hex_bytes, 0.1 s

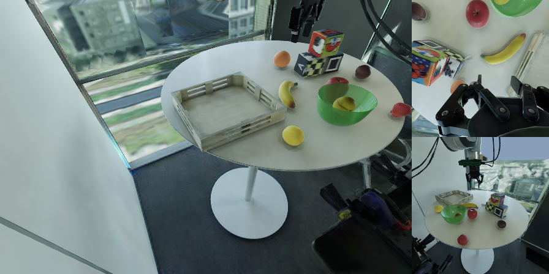R 294 256 695, -2 100 2, -77 0 -64, 64. Camera 448, -6 71 70, 100 8 0

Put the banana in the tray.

83988F8BF8057FD96D46A
